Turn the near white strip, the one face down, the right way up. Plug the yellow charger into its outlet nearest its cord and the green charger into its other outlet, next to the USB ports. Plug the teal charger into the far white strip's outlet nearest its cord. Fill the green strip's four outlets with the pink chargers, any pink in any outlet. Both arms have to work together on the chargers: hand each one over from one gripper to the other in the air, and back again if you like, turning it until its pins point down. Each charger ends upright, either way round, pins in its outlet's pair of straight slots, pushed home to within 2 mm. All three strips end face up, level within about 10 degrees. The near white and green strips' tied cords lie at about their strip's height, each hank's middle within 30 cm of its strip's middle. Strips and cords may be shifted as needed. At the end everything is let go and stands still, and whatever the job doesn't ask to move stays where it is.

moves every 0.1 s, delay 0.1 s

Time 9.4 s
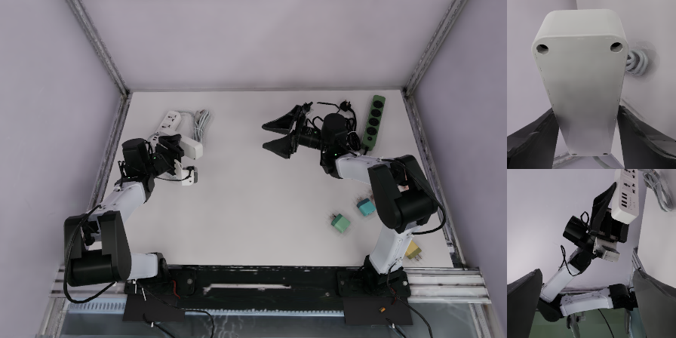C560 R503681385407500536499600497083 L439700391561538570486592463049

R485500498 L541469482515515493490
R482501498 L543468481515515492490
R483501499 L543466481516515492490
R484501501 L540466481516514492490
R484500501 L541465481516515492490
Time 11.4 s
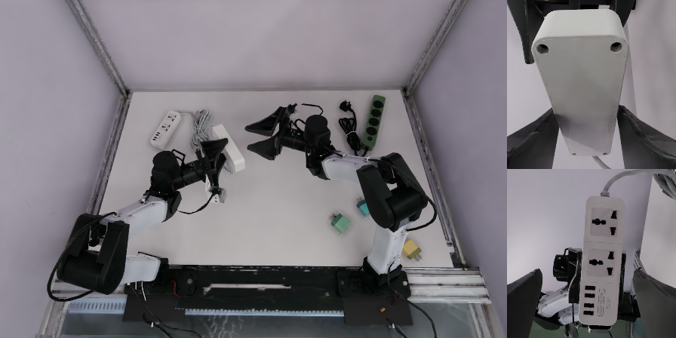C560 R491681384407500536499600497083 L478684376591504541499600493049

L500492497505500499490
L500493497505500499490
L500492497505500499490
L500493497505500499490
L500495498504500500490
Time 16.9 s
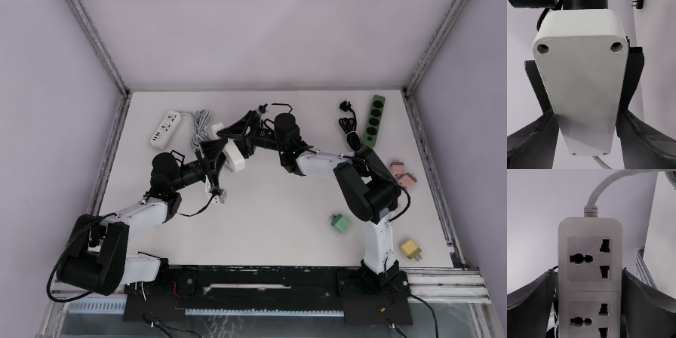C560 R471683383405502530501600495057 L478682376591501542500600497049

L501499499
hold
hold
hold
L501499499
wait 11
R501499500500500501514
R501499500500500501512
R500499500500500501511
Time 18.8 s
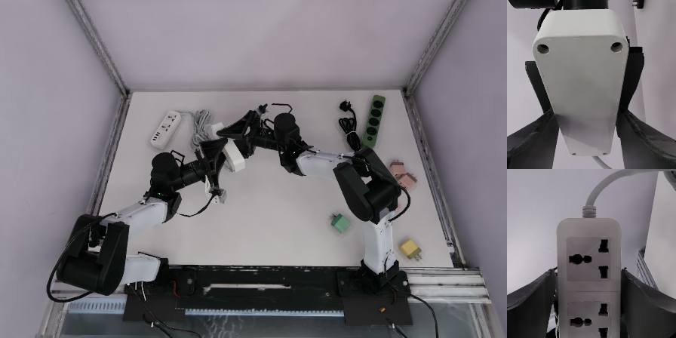C560 R471683384405502531500600493062 L478681375592501540500600499049

R499500495502497500500 L498502504497497499490
R499500493503496500500 L496505506495495499490
R500501493503496499500 L496506507495495499490
R498501497503496499500 L496506506495495499490
R497501500503497499500 L497505505495496500490
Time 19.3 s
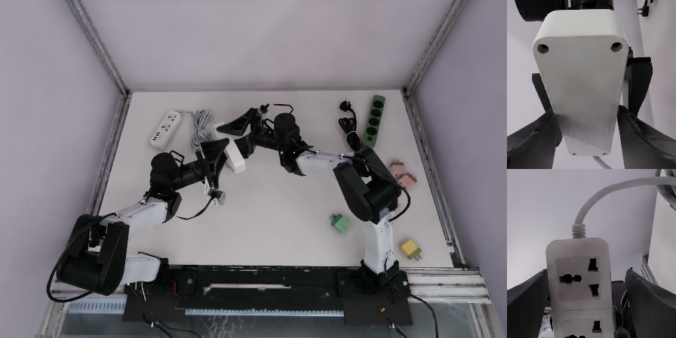C560 R471683385406502533500600492068 L479680374593499538500600502049

R496501502503497500500 L497505504496497500490
R495504503 L499505502497498500490
R496510502 L500504501
R497514502 L500503500
R498514501499499498460 L500503499
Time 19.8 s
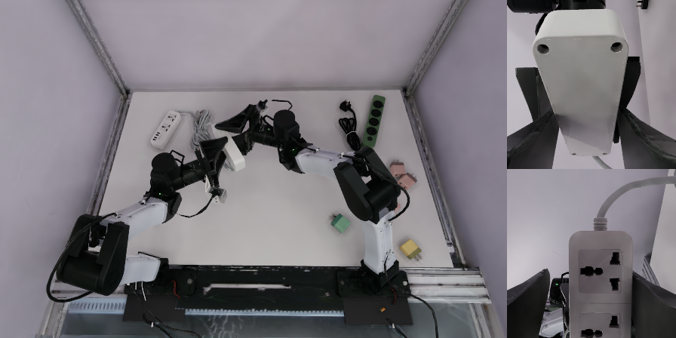C560 R470679386405500532498600495068 L478681375591500541501600499049

R498513501499499498460 L500503499
R499510501499499498460 L500504499
R499506501500499499460 L500505499
R499506500500499499460 L500504499
R499505501500499499460 L500504499
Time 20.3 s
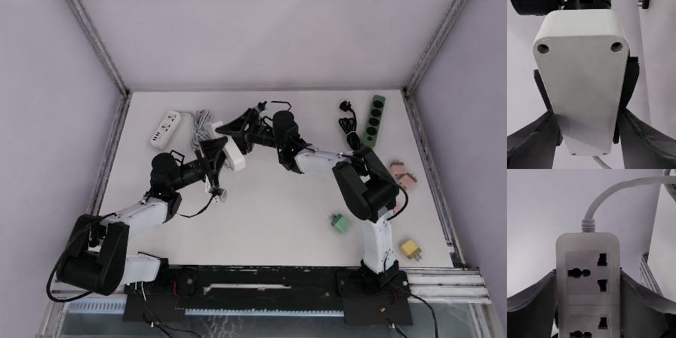C560 R470681386405501531499600494049 L478680375591499542501600500049

R499504501 L500503499
R499502500
R500501501
hold
L500500499500501500528
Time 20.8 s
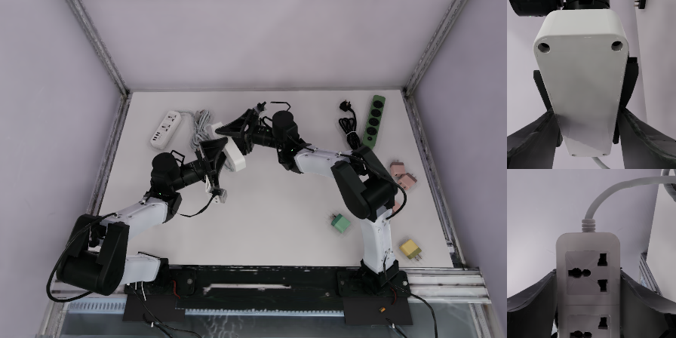C560 R470682386405502530500600493049 L478681375591501542500600498049

L500500499500501500528
L500500499500501500527
R500496500
R500491500
R501489500501501503490
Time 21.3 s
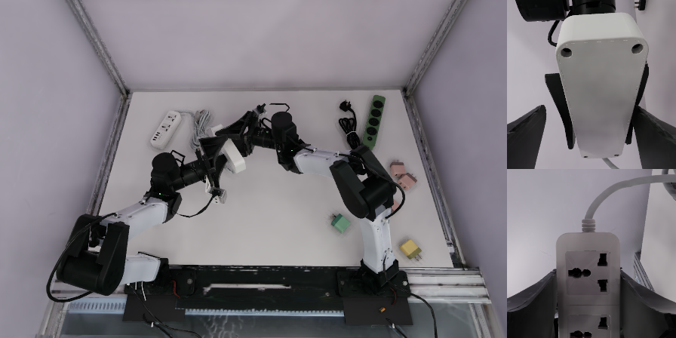C560 R470686386405505530503600493049 L478681375591500541500600498076

R500489499501500503490
R500489499501500503490 L489500495
R500490499501500503490 L477501490
R500490499 L465502487494495498500
R501493499 L459505487487490496500
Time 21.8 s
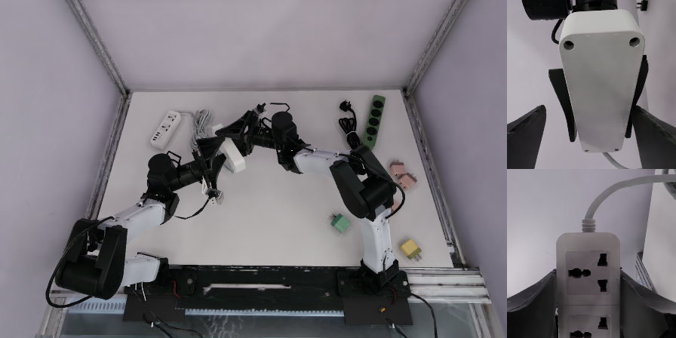C560 R470685386405503530501600493049 L475680374591499541501600500076

R501495499 L460509492480488493500
R501496499 L459518498474487491500
R500498497504500494490 L458527506469486490500
R500501495508500487490 L457533509467485490500
R500503494511501480490 L457531508467486489500
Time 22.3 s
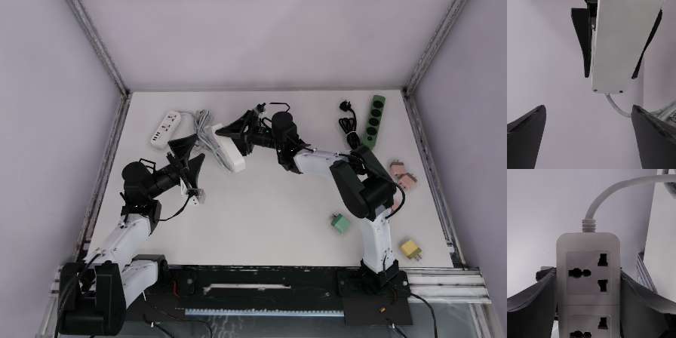C560 R470685386405504530502600494049 L458676372583498556509599490076

R500502494513501477490 L457526508469486488500
R499503492514501475490 L457521509471486488500
R498509489513500473490 L458516509472486488500
R498517488512499471490 L459515508473486488500
R499521487511499470490 L459517508472486487500
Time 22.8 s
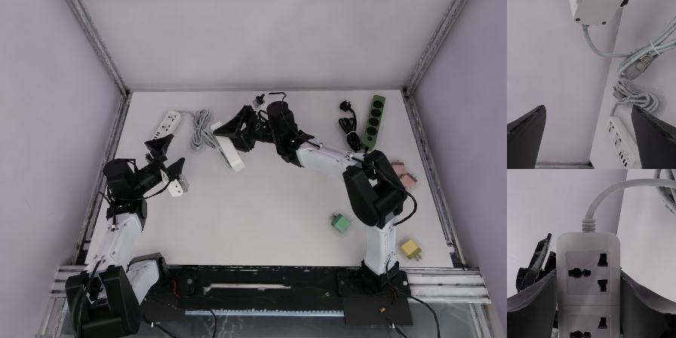C560 R470683386409521535525596508049 L441681376570507571524591467076

R501522488511499470490 L462521510472486487500
R503520487511499470490 L464525513471486486500
R504517487511499471490 L468527517471485486500
R505513487512499471490 L468527520472483486500
R506512488512499471490 L470528525472482487500
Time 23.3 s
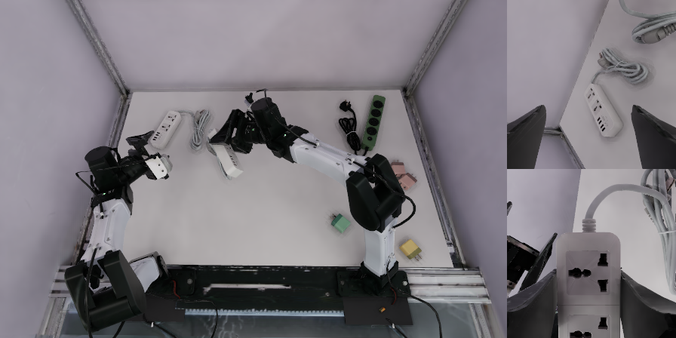C560 R469688384419543540553582519049 L427684382560519578540577451076

R506513488512499471490 L471529529472480488500
R507515488512500470490 L474530533473480488500
R507520489511500470490 L477530534473480489500
R508524489511500469490 L481530535474480489500
R508529491510500468490 L482529535474480489500
